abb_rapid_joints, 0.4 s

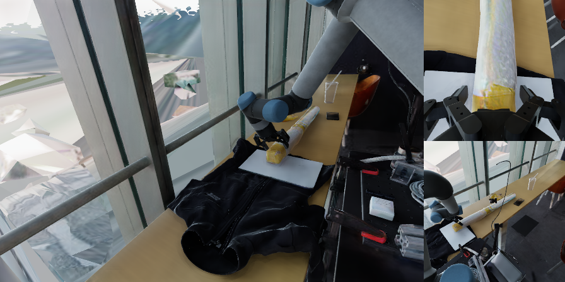R joints -205 -42 101 -143 -121 61, 540 -248 65, -30 -43 -85, -94 -1 34, 85. Camera 265 581 510, 56 -72 -42, -81 -58 -9
MoveAbsJ [-205.3,-41.8,101.1,-143.3,-120.9,61.2], vmax, fine, tool0;
g_MoveTo 84.9;

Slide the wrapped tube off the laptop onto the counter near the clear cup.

MoveAbsJ [-205.8,-41.0,101.4,-144.3,-120.9,60.7], vmax, fine, tool0;
g_MoveTo 85.0;
